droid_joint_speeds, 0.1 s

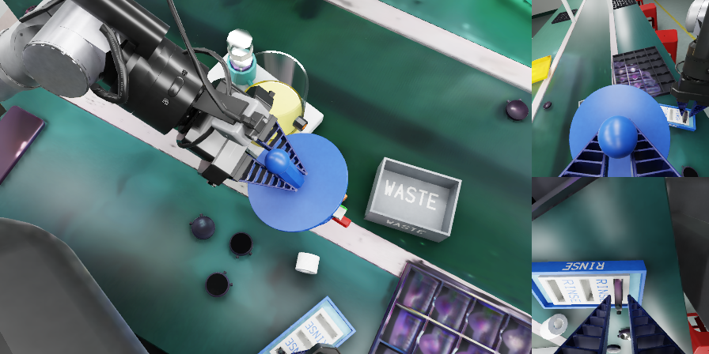R joints -15 -48 42 -131 -44 82 64, 195 -114 41, 2 21 -98, -100 5 -1, 23. L joints -16 47 -1 -135 81 65 123, 338 50 302, 33 -83 -45, -95 -28 -17, 22. Camera 188 -68 869, 21 24 -95, 75 -66 0

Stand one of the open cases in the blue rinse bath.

[-0.01, -0.08, -0.08, -0.12, -0.11, 0.08, 0.03, 0.77, 0.00, 0.00, 0.00, 0.00, 0.00, 0.00, 0.00, 1.00]
